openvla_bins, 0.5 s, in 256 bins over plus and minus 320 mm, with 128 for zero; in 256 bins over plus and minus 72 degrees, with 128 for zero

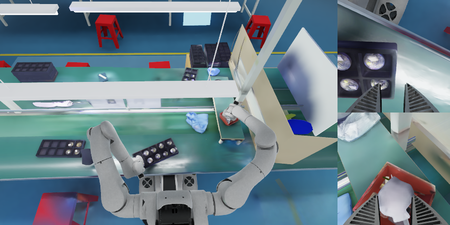R 481 26 1440, 25 11 96, 86 44 -27, 56. L -250 364 1339, -22 17 96, -89 37 -27, 41. Camera 1385, 2 -57 -82

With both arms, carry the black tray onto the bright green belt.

128 128 128 128 128 128 161 128 128 128 128 128 128 86
